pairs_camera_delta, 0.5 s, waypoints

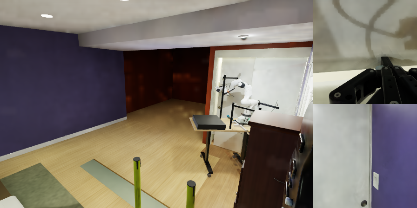R 1335 -305 3372, 43 -12 89, -5 99 16, 0. Camera 1067, 0 -96 -26

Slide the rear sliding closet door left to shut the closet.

position x=+10 y=-10 z=+37 rotation rx=-1.1 ry=+2.1 rz=+0.8 grip=-1
